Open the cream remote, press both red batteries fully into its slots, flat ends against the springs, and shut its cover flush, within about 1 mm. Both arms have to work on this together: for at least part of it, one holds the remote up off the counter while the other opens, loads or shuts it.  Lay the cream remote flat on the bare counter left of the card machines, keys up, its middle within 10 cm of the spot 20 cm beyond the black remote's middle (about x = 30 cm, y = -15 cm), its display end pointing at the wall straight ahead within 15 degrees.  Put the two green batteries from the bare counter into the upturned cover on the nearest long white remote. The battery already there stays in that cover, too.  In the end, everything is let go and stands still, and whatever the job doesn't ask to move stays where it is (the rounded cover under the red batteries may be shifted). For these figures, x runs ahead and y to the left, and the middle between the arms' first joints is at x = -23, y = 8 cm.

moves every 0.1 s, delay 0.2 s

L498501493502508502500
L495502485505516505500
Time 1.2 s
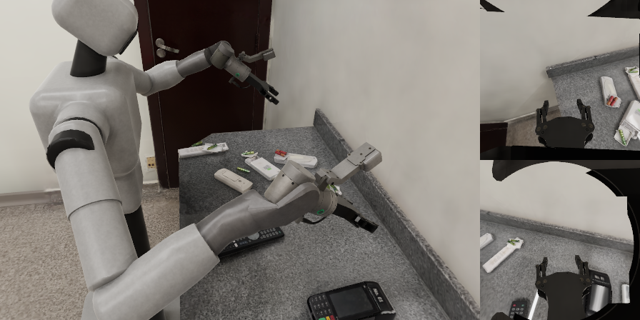C534 R569634387572560536545500411072e455620328 L536634548580560494493500400072e410620557

L492502481509524508500
L490502473510531509500e511455514
L489502472512534510500e521460508
L489502472513535511500
L490501468512536511500
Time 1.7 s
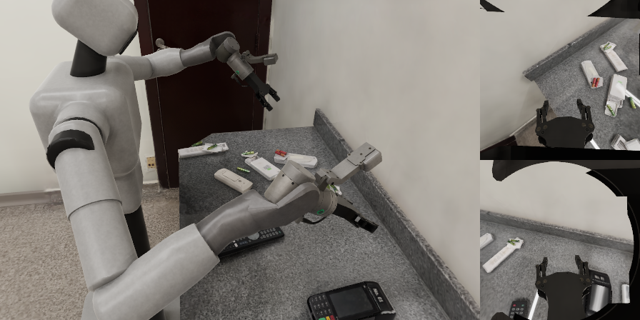C534 R569634387572560536545500411072e455620328 L533636537568569474459506409072e411608562

L491501466511536511500
L491502467511536510500
L491502467511536509500e539443484
L490502469512536508500
L489503472514538507500e538416463
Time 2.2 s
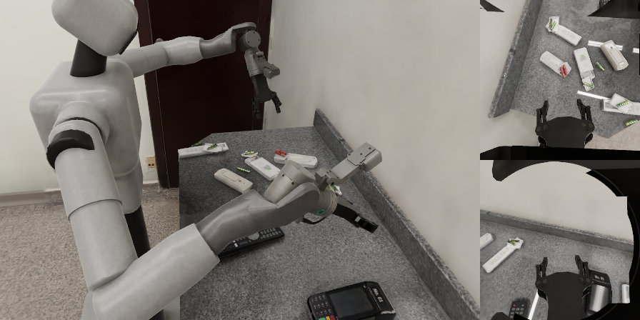C534 R569634387572560536545500411072e455620328 L525638518524587457408507462072e431592557

L488503472515542505500e539420451
L488503474516543503500e537431442
L489503476515542500500e529451445
L489505475512539499500
L488507471508538498500
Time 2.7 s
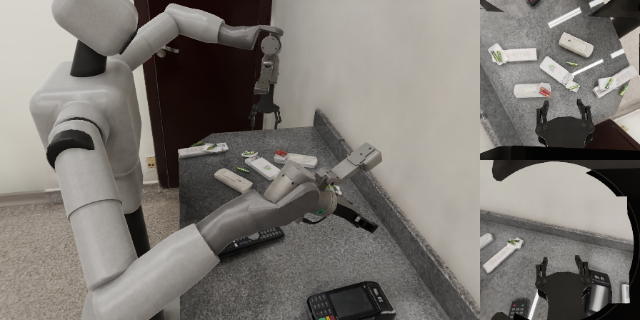C534 R569634387572560536545500411072e455620328 L519641500491595469404500530072e448562540

L489506467506538497500
L488507464504539495500
L488507462502539494500
L487507463500539493500
L488507462499539492500
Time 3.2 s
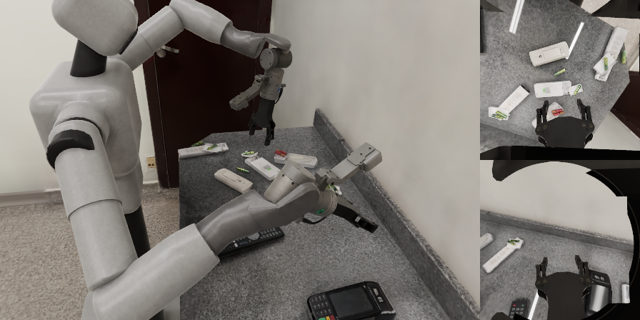C534 R569634387572560536545500411072e455620328 L514644485484598492446498584072e456554524

L487507461499539492500e502494489
L487507461498540492500e502498493
L486506462498540492500
L485508461497540492500
L485508463497536493500
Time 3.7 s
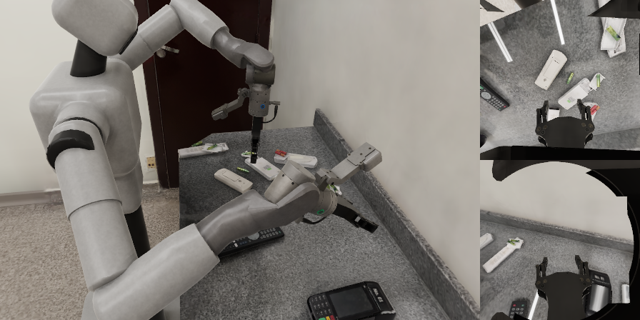C534 R569634387572560536545500411072e455620328 L510648469495600498507502600072e457553520

L486507466497532494500
L490505475497524496500
L491504482497516498500
L495502491499507499500
L496501496
